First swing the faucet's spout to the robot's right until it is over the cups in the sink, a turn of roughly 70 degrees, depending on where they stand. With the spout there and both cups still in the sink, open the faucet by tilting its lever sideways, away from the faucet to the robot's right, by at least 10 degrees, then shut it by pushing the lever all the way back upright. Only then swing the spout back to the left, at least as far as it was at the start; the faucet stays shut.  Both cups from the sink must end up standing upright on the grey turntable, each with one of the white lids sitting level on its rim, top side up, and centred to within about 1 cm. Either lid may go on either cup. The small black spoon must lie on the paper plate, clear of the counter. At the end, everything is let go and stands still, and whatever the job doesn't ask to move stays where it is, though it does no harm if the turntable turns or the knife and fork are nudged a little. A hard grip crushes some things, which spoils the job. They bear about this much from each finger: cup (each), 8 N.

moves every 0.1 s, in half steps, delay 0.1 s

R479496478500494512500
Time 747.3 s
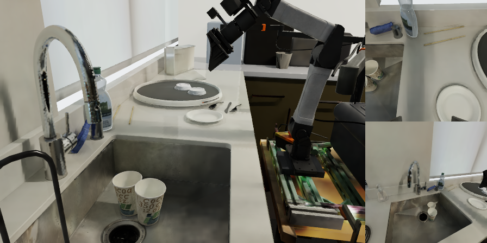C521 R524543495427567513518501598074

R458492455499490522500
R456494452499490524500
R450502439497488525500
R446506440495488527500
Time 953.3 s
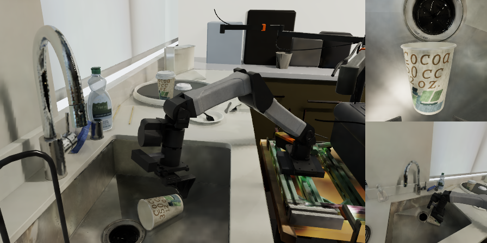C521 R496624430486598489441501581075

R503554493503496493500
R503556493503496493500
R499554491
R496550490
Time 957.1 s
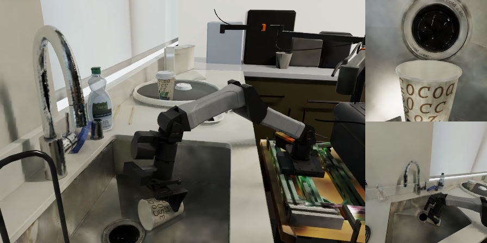C521 R489632425482597486440500580075

R495540496501506494500
R501540497503506493500
R506538501502506492500
R519536507504504488500
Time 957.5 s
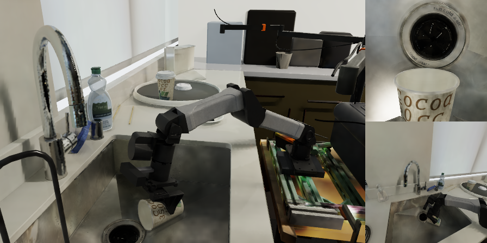C521 R486633424479597485440500580075

R520536509504504488500
R520536509504504488500
R520536509504504488500
R519532507505504490500
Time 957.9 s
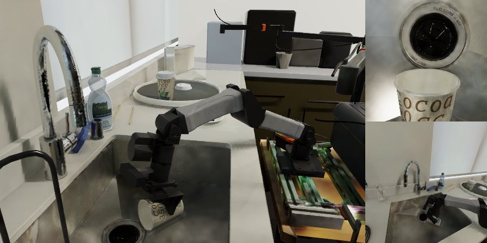C521 R487635424481597485441501581075

R516522507505502492500
R508506505
R501496502
R499496503
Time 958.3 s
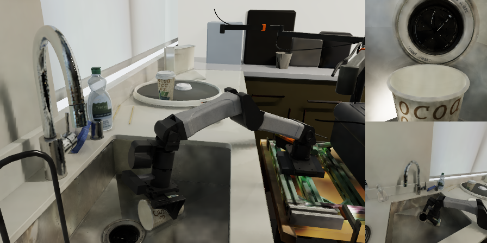C521 R489638425484598487442502581075

R498496501
R498496501
R498496501
R498496501
R498496501
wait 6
R500498500498500501493
R500498500498500501493
hold
hold
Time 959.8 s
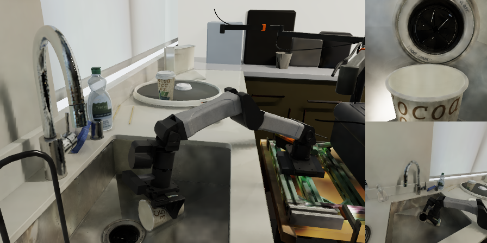C521 R489638425485598487442502581070

hold
R498496501
hold
hold
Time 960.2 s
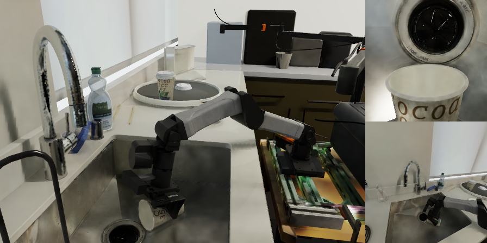C521 R489638425484598487442502581070

hold
hold
R486488497496502509500
R472478494490504518500
R470464490485506526500
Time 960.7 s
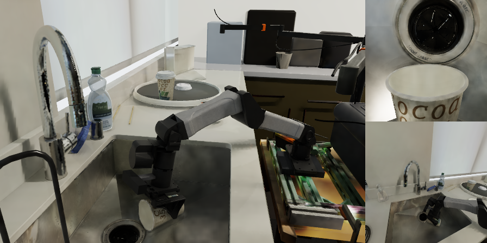C521 R489638425484598486442502581070

R464450485481506533500
R457428480474508542500
R443410477471508551500
R437394475466510559500
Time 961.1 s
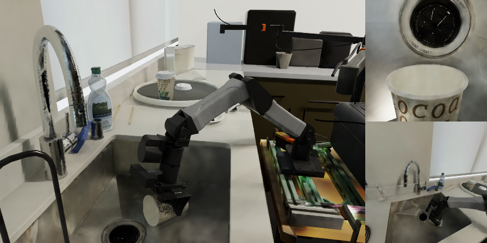C521 R492634426474595482444500583070

R435388475462512564500
R437388478459512563500
R437390478459512563500
R441390481461512562500
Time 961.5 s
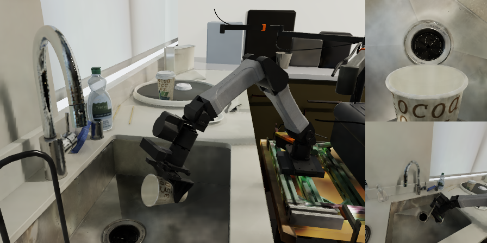C521 R489622426451583472448498586070

R444388483463510561500
R449382490463510561500
R451376497464512563500
R454370510465514562500
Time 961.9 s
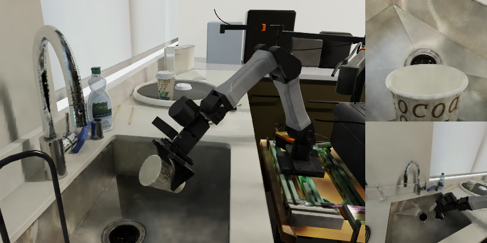C521 R488611426432565465453499588070

R458366519468514562500
R460358530468516562500
R465356538471518563500
R468354551473520562500
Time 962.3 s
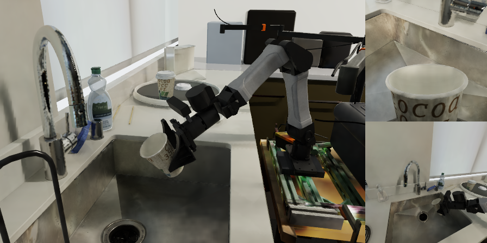C521 R486599430419544462458499591070

R472356557473522562500
R477366576477526557500
R482376592479530553500
R486400598484530543500
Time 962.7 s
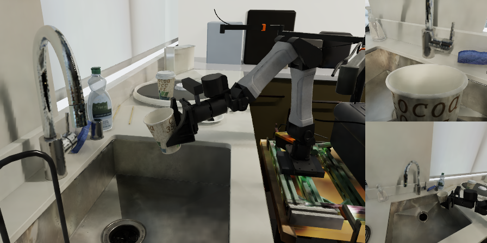C521 R485582441407517468468500595070

R492420600488528533500
R495438598491528527500
R496454569493520519500
R496464569495520515500
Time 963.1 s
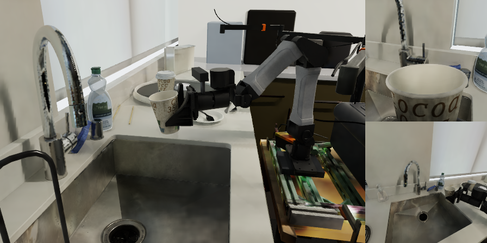C521 R485575456402505481481500598070

R499472574496520512500
R502476591497524511500
R500476575496520509500
R499472574497520511500
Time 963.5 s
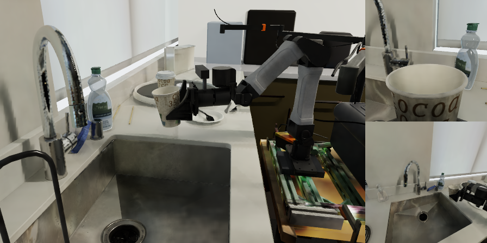C521 R486575466401504489489500599070

R500472575497520511500
R504474589497524511500
R502474574497520511500
R502474574497520511500
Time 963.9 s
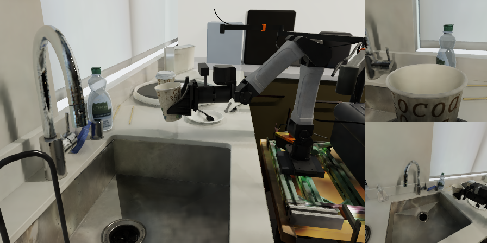C521 R487574480400503500500500600070

R503474576499520513500
R504474589499522513500
R503474576499518513500
R503472573499518513500
